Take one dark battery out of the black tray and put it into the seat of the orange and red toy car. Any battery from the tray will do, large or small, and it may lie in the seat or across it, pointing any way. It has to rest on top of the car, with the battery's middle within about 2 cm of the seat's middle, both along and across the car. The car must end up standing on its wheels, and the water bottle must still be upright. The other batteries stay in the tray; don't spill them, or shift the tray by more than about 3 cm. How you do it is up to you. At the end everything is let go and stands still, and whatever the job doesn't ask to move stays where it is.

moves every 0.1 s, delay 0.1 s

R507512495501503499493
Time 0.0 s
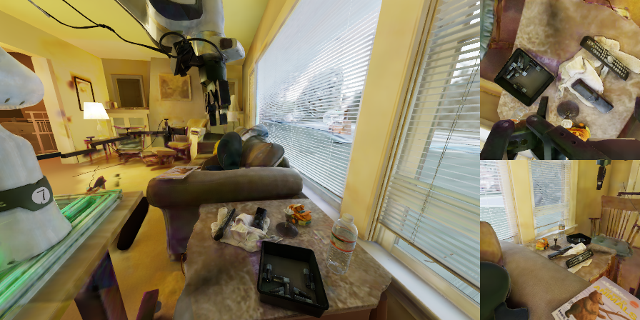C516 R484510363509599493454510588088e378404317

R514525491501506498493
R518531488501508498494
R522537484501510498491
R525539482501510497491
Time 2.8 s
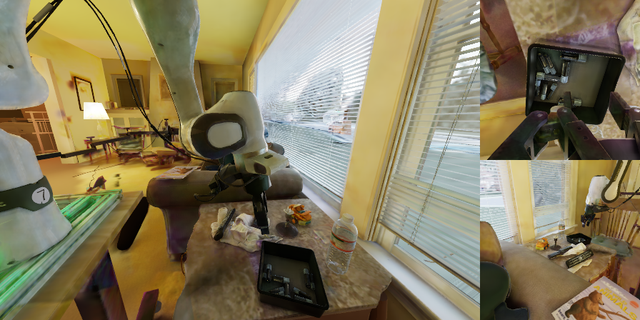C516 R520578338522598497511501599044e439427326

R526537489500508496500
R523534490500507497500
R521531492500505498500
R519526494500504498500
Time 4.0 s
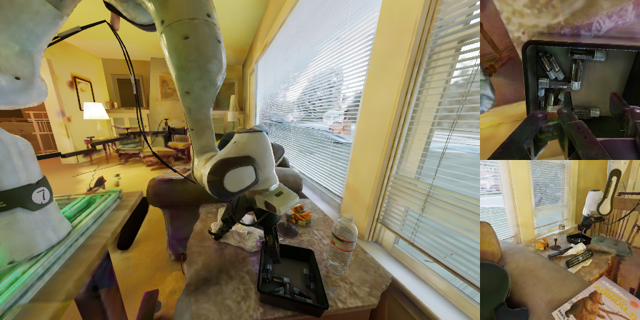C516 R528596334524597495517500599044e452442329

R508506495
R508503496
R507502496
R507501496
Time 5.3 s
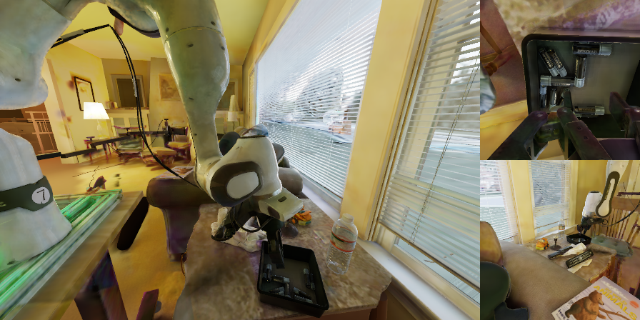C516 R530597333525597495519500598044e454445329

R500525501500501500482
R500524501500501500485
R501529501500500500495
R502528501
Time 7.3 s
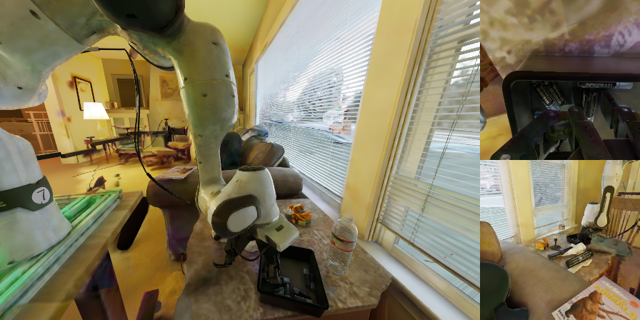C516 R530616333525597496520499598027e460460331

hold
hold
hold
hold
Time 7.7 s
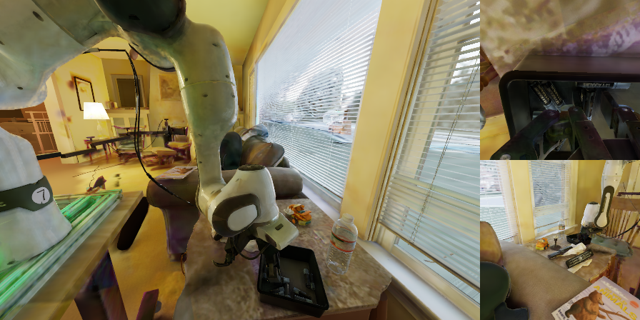C516 R530616333525597495520500598027e460460332

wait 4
R500500500500501500473
R500500500500501500473
R500500500500500500476
R500500501500500500486
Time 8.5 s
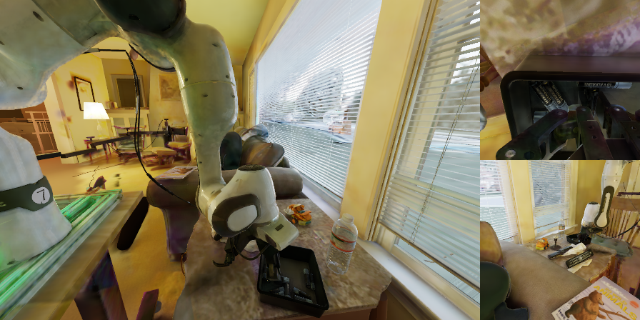C516 R530616333525597495520500598014e460460332

R500500501500500500486
R500500501500500500486
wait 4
R500487499
R500474499
R500454501
R499435501499499501490
R499424510499493501490
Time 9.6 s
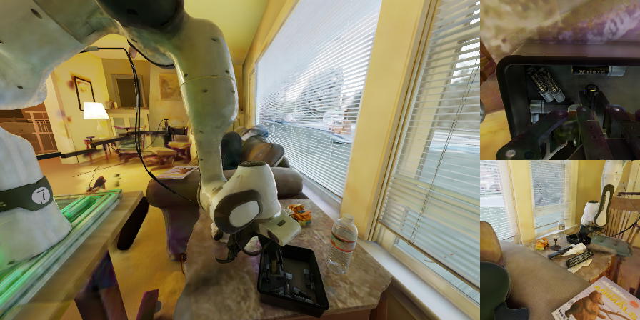C516 R534609334528596496520499598014e458455332

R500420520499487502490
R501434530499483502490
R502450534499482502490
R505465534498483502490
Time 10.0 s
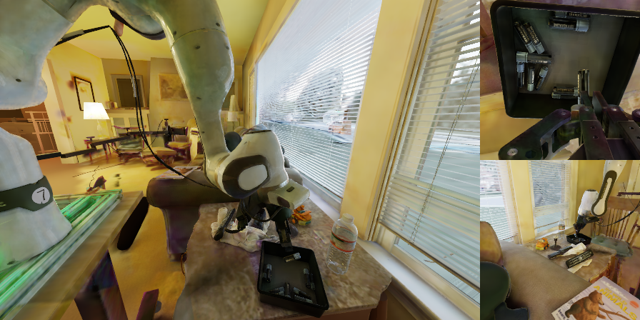C516 R539590343530595498511498599000e453444331

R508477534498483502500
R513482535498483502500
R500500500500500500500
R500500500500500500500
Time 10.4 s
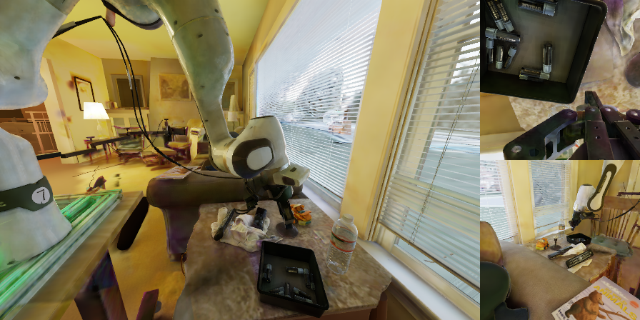C516 R542585354530595502500498600000e451441331

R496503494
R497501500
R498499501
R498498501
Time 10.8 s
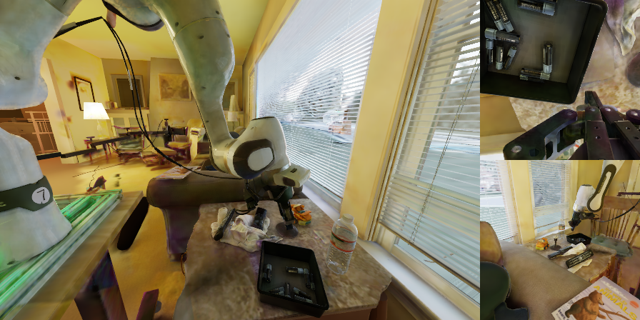C516 R541586352529596501502498600000e451442331

R498498500
R500508491500500501521
R502518482499501501521
R504529473499501502524
R507536467499502502515
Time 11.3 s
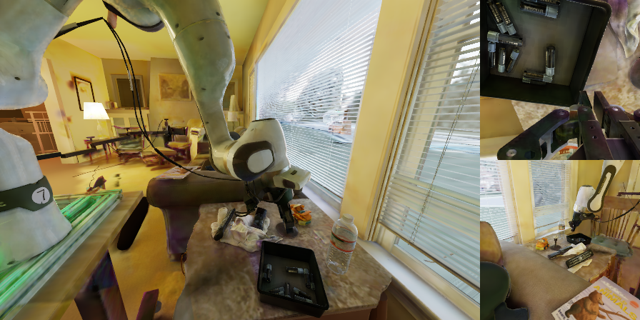C516 R541589349528596500503499600022e453444330

R509531472499501501505
R509534476499500501500
R509534481499499501500
R508527487
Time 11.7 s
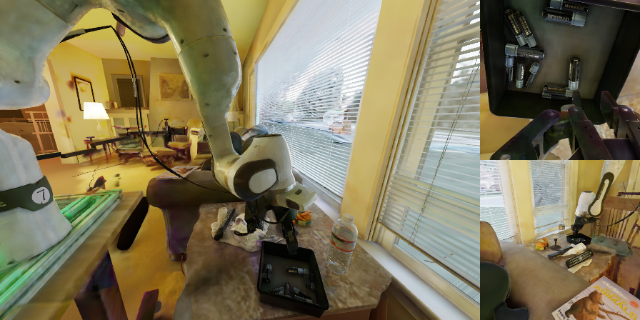C516 R541599341526597498508500600027e457450328

R508527492
R507526495
R507523497
R506521497
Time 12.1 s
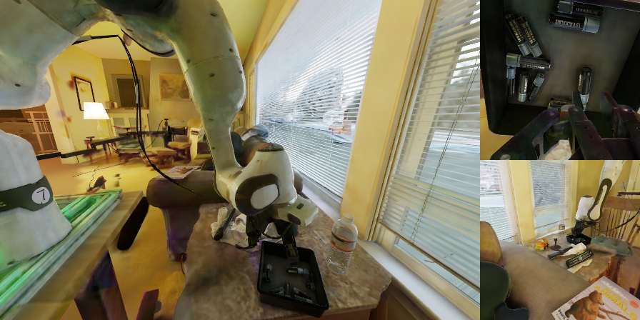C516 R542607340525597498508499600027e459457327

R506518497
R506514497
R506512497
R505510497
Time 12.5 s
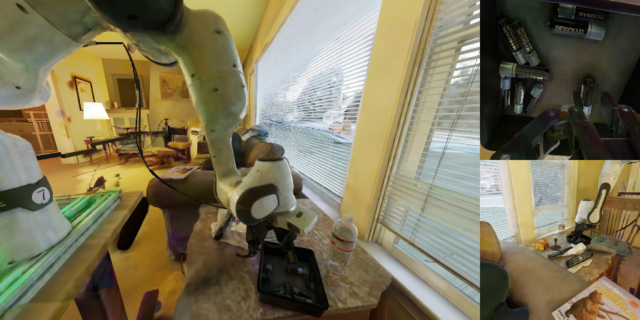C516 R542612340525597499508499600027e461461327

R505508497
R504508497
R504508497
R504508497
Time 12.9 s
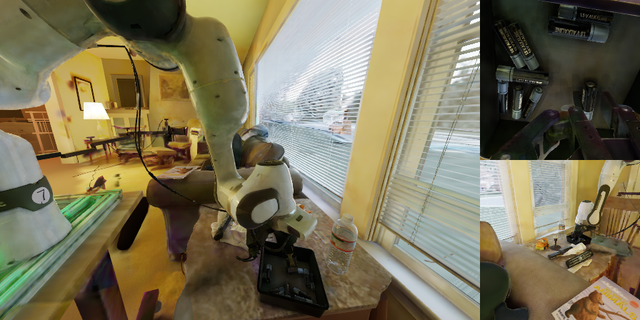C516 R542614340525597499508499600027e461463328

R504507497
R504505497
R504503497
R504502497
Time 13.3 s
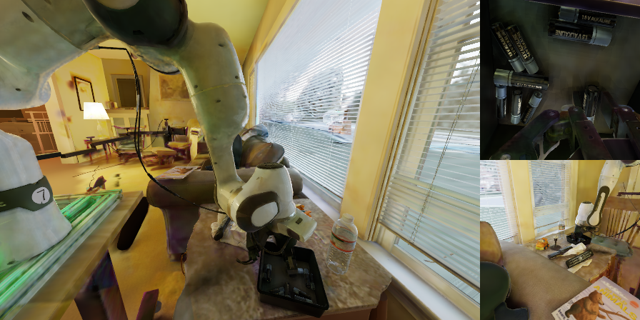C516 R542615340525597499508499600027e462464328

R504501497
R503501498
R502501499
hold
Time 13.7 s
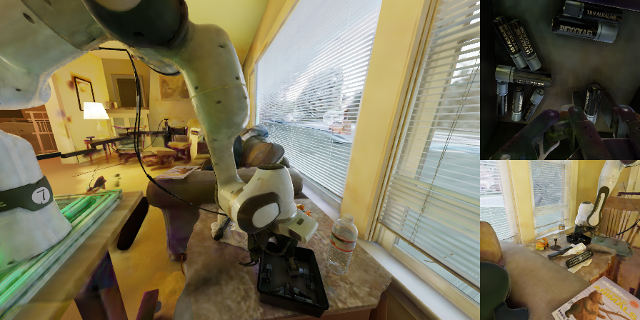C516 R543616339526597499506500600027e462465328

hold
hold
hold
hold
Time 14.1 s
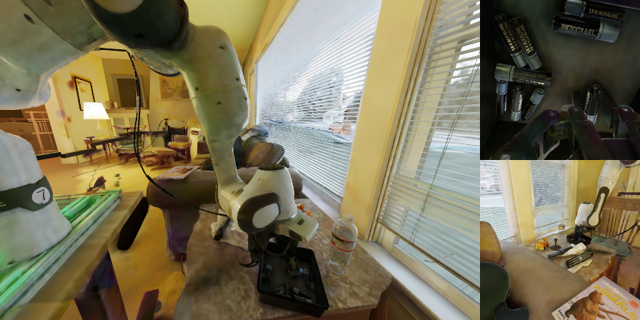C516 R543616339526597499505500600027e462465328

hold
hold
R500500499500501500473
R499500499500501500473
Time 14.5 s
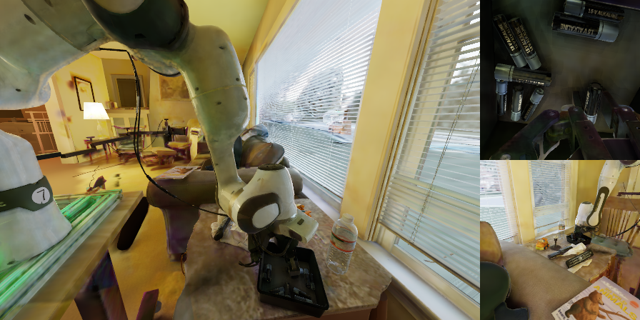C516 R543616339526597498506500600025e462465328

R499500500500501500476
R499500500500500501486
R499500500500500501486
R499500500500500501486
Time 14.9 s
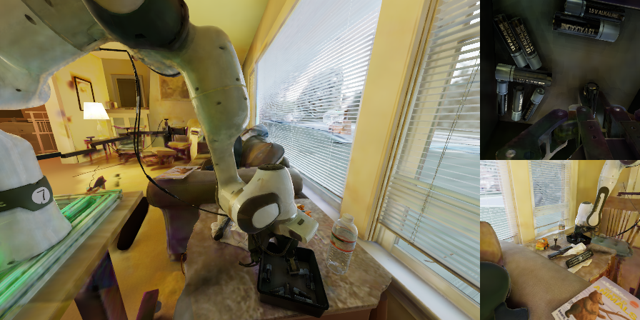C516 R543616339526597498506500600014e462465328

hold
hold
hold
hold
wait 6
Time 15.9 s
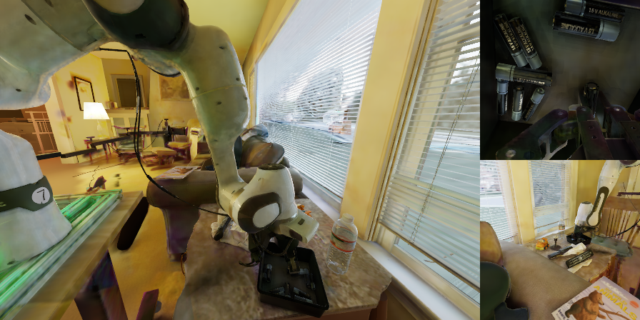C516 R544616339526597498506500600014e462465328

hold
hold
hold
hold
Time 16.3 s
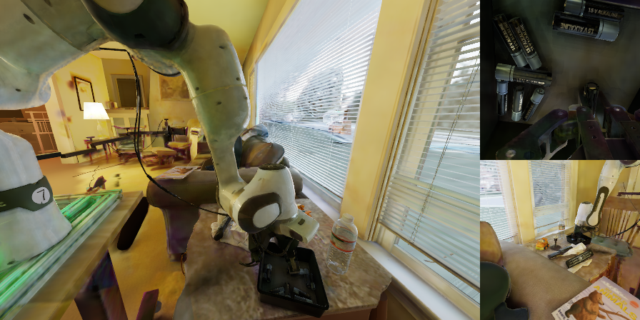C516 R544616339525597498506500600014e462465327

hold
R499486500
R499473500
R500452501500499499490
R499433502500497499490
R502422513500492498490
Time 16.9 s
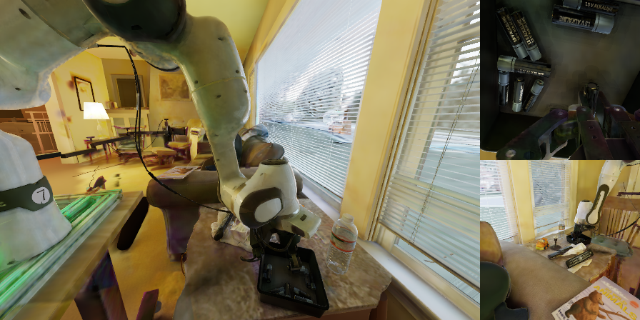C516 R545609340526597498505500600014e460459327

R503419523500488498490
R504434532500487499490
R505451536500487499490
R507466538500488499490
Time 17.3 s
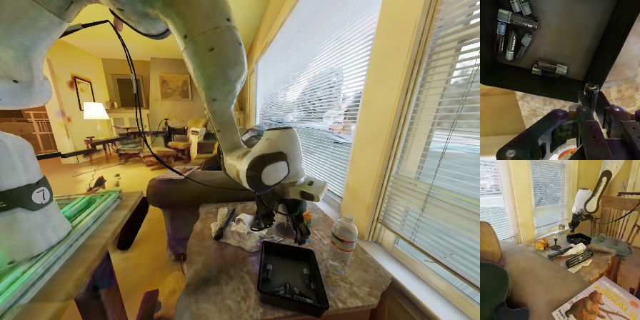C516 R549589348527596502493500600014e456448325

R505481527500491498490
R510487528500491498490
R515489531499491497490
R521487538499490497490
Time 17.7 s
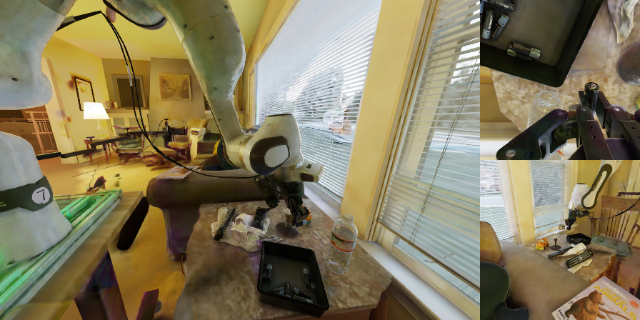C516 R550584358527596505483500599014e454445326

R519490531499492497490
R521494534500492497490
R523498537500491497490
R525500542500490497490
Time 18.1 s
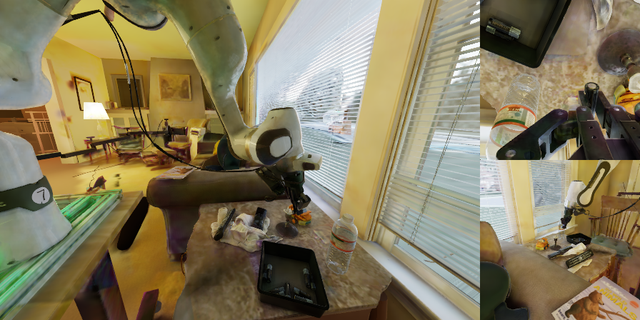C516 R553580367527596507474500597014e454446328

R522501534500492497490
R523504536500492497490
R525506539499491497490
R527507545499490496490
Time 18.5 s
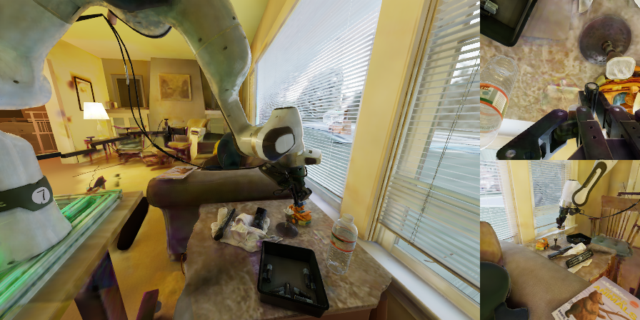C516 R557579377527596510466500594014e456450330

R524506537500492496490
R524510538500492496490
R524513538500491497490
R525514538500491497490
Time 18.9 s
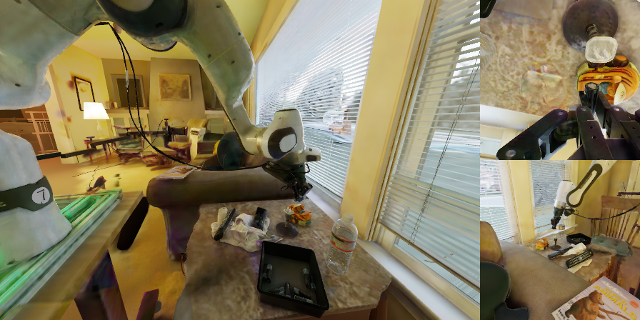C516 R561580388527595512458501591014e458457333

R524514536500493497490
R522514532500495496490
R520514528500497497490
R517513525500499497490
